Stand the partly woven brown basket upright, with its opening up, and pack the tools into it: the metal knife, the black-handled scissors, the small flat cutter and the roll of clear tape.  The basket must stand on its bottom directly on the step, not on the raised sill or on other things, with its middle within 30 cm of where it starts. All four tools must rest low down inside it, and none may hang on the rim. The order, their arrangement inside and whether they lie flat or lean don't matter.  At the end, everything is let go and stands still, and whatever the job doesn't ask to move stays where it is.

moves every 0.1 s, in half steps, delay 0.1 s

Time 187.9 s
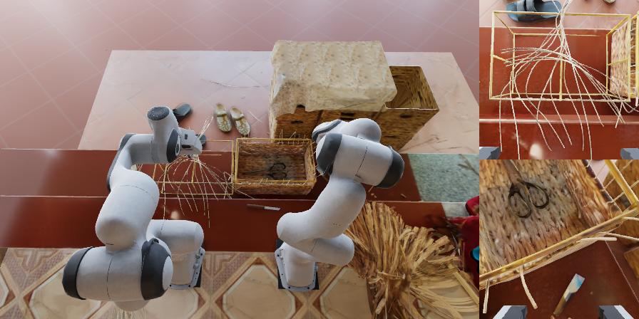C562 R607790408480597512545498589047e577655335 L436736382502600500600498499078e434651266

R545552512502506513500
R531570514503502511500
R524586516503500511500
R516574517501500509500
R507582519502500507500
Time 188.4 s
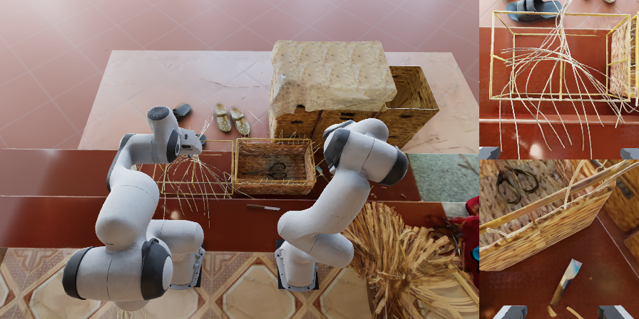C562 R617800407476596512549501587047e585662342 L436736382502600500600498499078e434651266

R496588520505500504500
R490598520505500504500
R488582519505498504500
R490588518
R492590519
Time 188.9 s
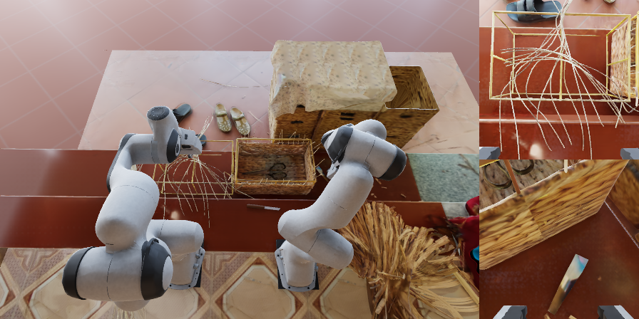C562 R617815407475596512549502587047e592672349 L436736382502600500600498499078e434651266

R490596518
R491584516
R491578516
R492568519
R494558519
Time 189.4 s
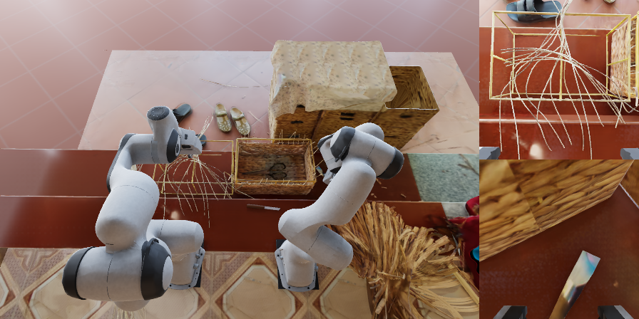C562 R616828407475596512549502587047e597681354 L436736382502600500600498499078e434651266

R495550517
R493544515
R493538515
R493532515
R493530515
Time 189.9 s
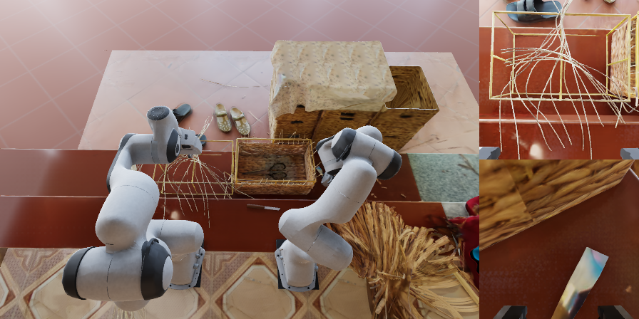C562 R615836408475596512549502587047e600688357 L436736382502600500600498499078e434651266

R492528512
R492528512
R493524510
R495518511
R495512511
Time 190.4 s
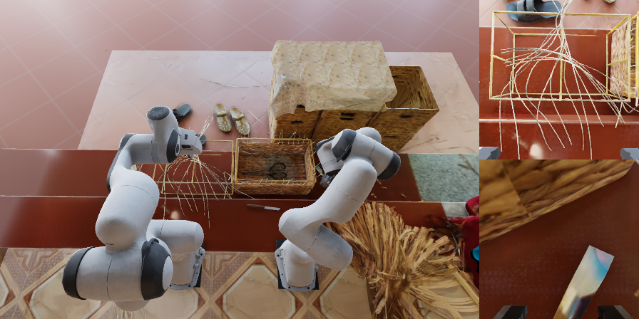C562 R615839408475596512549502587047e601690358 L436736382502600500600498499078e434651266

R495508511
R495508511
R493508510
R493508508
R496506505
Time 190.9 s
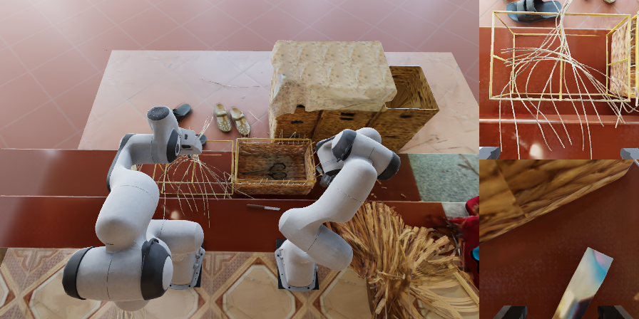C562 R615840409474596514549501587047e601691358 L436736382502600500600498499078e434651266

R499504502
hold
hold
hold
hold
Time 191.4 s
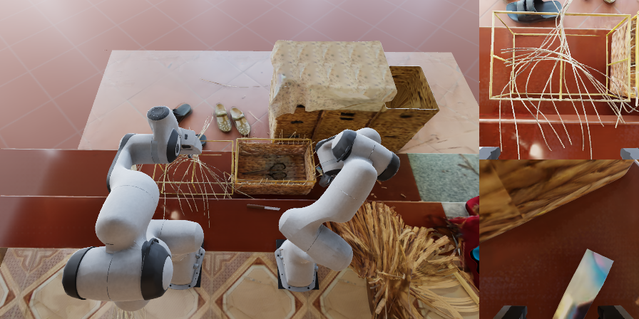C562 R615840410474595514549500587047e602693358 L436736382502600500600498499078e434651266

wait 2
R501502502
R505508504
R508512507
R508512507500498500500
R507512504
R504508501
R504506499
R502504499
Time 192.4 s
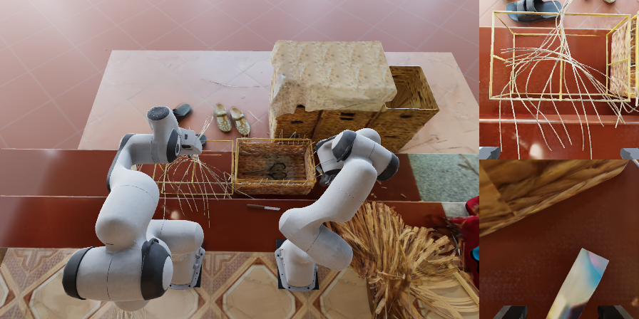C562 R615841411474595515549500587047e602694359 L436736382502600500600498499078e434651266

R502502499
R502502499
R503502497
R503502497
hold
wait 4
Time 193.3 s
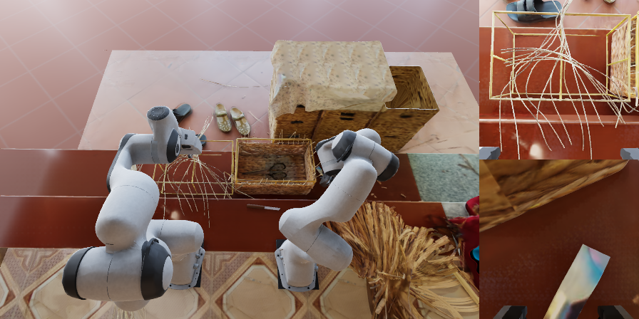C562 R616842410474595514548500588047e602694359 L436736382502600500600498499078e434651266

R499500502
R499502504
R499504502
R499508502
R499508502
R499508502
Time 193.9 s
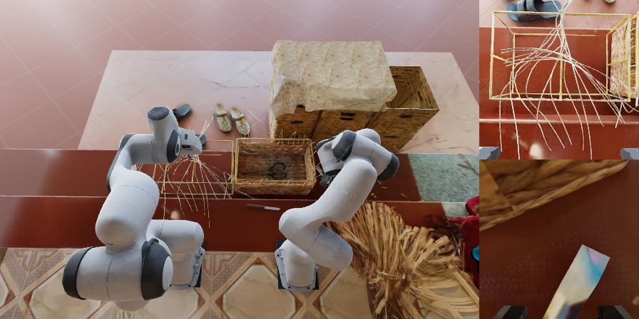C562 R616843411474595514548500588047e603695359 L436736382502600500600498499078e434651266

R499508502
R500508500
R500508500
R500508500
R500500500
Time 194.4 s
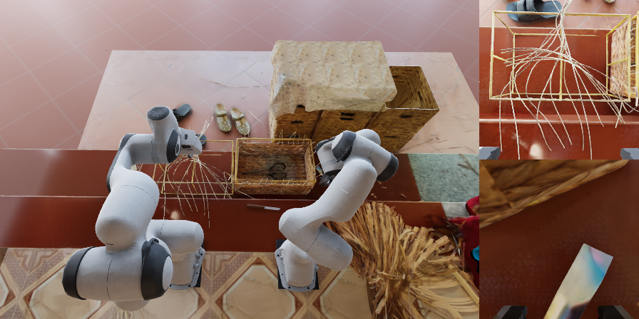C562 R616844411473595514548500588047e603696359 L436736382502600500600498499078e434651266

hold
R500498500
R499496498
R499494498
R499494498
R499494498
R499494498500500500495
R499494498500500500495
R497494497500500500495
R497494497500500500495
R497494497500500500495
R497494497500500500495
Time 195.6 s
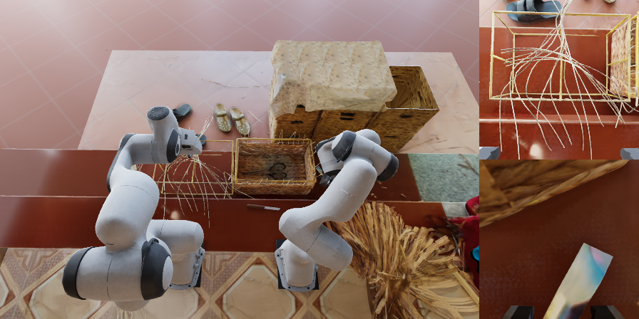C562 R616844411474595514548500588032e603696359 L436736382502600500600498499078e434651266

R497494497500500500495
R497494497500500500495
R497494497500500500495
R497498497500500500495
R498498499500500500495
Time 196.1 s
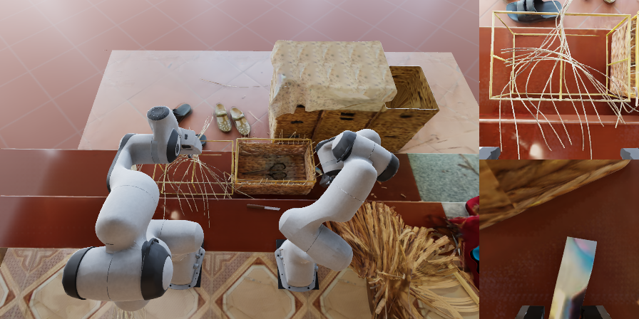C562 R616843410473595514548500588023e603695359 L436736382502600500600498499078e434651266

R500498500500500500495
R500500500500500500495
R500502500500500500495
R500502500500502500495
R500502500500500500508
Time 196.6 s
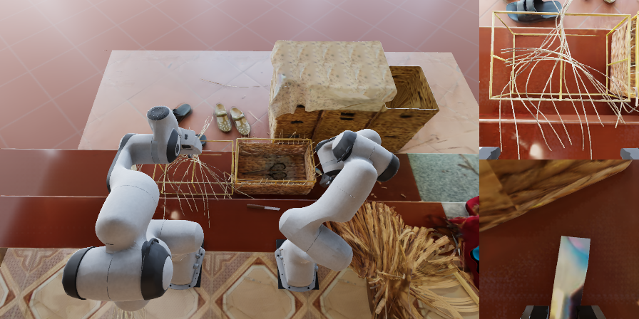C562 R616843410473595514548500588018e603695359 L436736382502600500600498499078e434651266

hold
hold
hold
R500502500500500500514
R500504500
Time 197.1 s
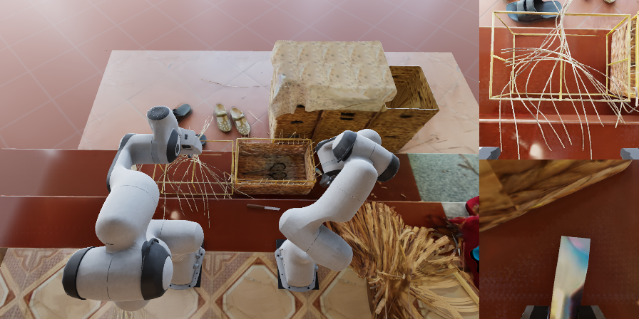C562 R616843410473595514548500588020e603695359 L436736382502600500600498499078e434651266

R500506500
R501508502500500500495
R501508502500500500495
R501508502500502500495
R501508502500502500495
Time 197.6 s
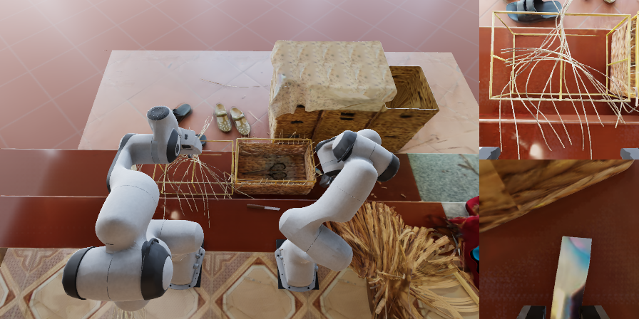C562 R615843410473595514547501588022e603695359 L436736382502600500600498499078e434651266

R501506502500502500495
R503506505500502500495
R503506505500502500495
R503506505500502500495
R503506505501500498495
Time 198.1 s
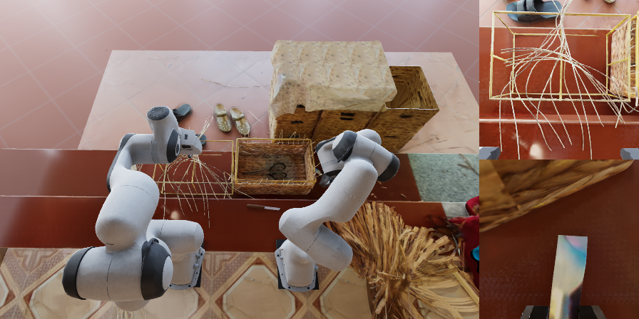C562 R615843410473595514548501588018e603695359 L436736382502600500600498499078e434651266

R501506502501500498508
R501506502
R501506502
R501506502
R501506502
R501506502
R501506502
R501506502
R502478501500500500490
R502448501
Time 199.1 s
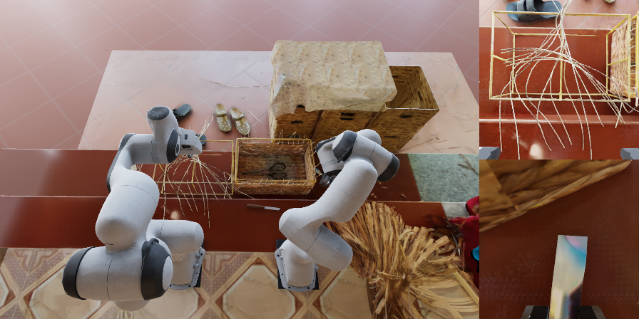C562 R616843410473595514548500588018e603693358 L436736382502600500600498499078e434651266

R500406500
R499366498
R494330492
R491356483
R489346476
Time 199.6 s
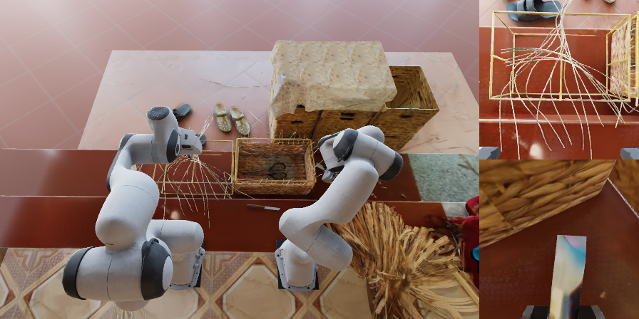C562 R617830413474595516549498587017e600686355 L436736382502600500600498499078e434651266

R486340471
R484326470
R483360472496498501496
R471356472
R459352471
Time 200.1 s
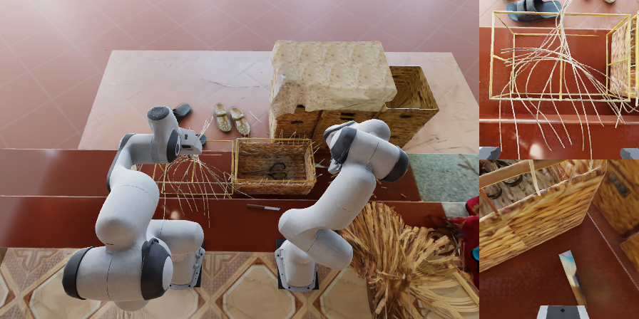C562 R618804414474595516548498588000e591668346 L436736382502600500600498499078e434651266

R500500500500500500500
R500500500
R504526495
R504520495
R502504499
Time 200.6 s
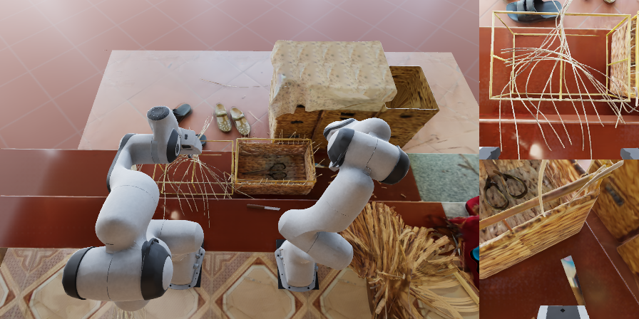C562 R617801414474595515549499587000e588664343 L436736382502600500600498499078e434651266

R502494501
R502490501
R499490498
R497492497
R495492496
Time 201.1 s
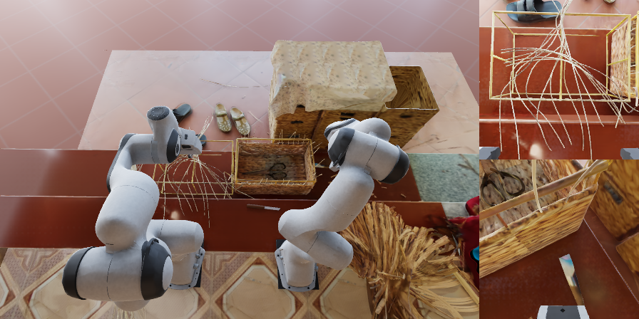C562 R618801415474595516549498587000e589665343 L436736382502600500600498499078e434651266

R495494496
R495494496
R495496494
R496498493
R496498493
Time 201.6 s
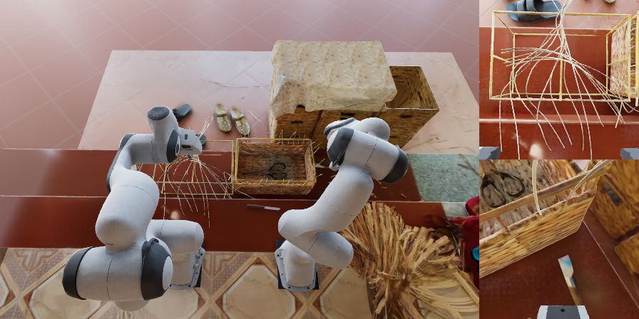C562 R617800415474595517548498588000e588665343 L436736382502600500600498499078e434651266

R497500495
hold
hold
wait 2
R499500510499490498535
R497500518495480494535
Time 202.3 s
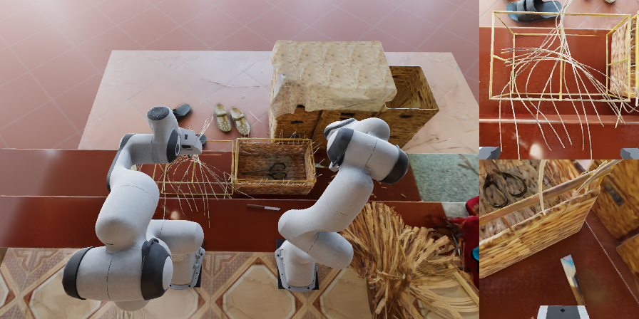C562 R617800414474595516548498588008e587664343 L436736382502600500600498499078e434651266

R497502530494464492527
R497502543491454489505
R501520546491448487500
R502542547492446485500
R506576535493462489500
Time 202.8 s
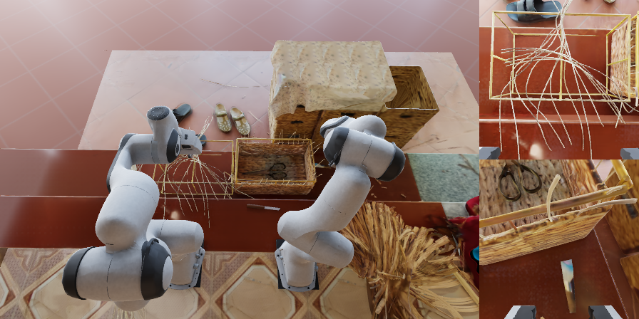C562 R615799418477597508527498596035e586665345 L436736382502600500600498499078e434651266

R508604528494478494500
R514620523495488496500
R519604520497492495500
R518606522499494496500
R516606522502496494500
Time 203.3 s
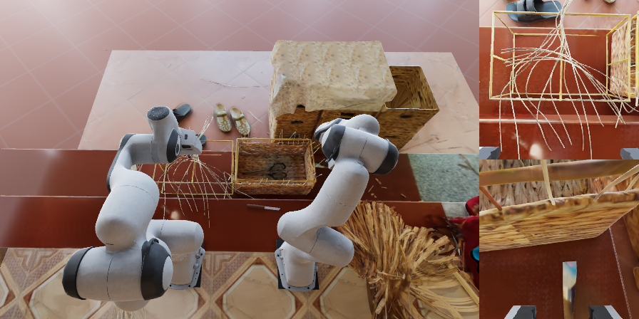C562 R614812420478598502515501599035e588674353 L436736382502600500600498499078e434651266

R514608521
R511596520
R508590521
R508580521
R508572521
